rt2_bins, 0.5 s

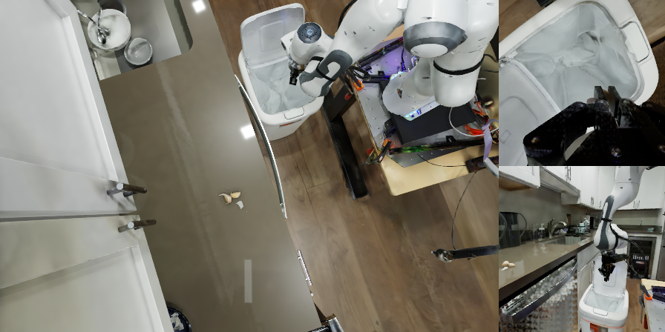R 347 -215 -171, 0 0 -100, 52 85 -1, 12. Camera 668 222 1149, -4 -11 -99, -95 30 0

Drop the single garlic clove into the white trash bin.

0 125 124 118 128 128 128 242
